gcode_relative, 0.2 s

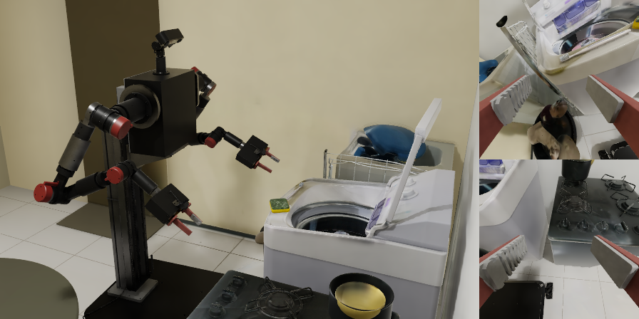R 318 -410 77, 80 -1 -60, 0 -100 2, 70. L 396 273 61, 90 -3 -44, -24 -87 -42, 63. Camera 945 -1676 825, -32 88 -34, 94 34 0

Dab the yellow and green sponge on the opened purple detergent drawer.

T2 G91 G1 X2.2 Y-35.6 Z-4.5 A8.0 B-0.4 C-4.9 S58.4
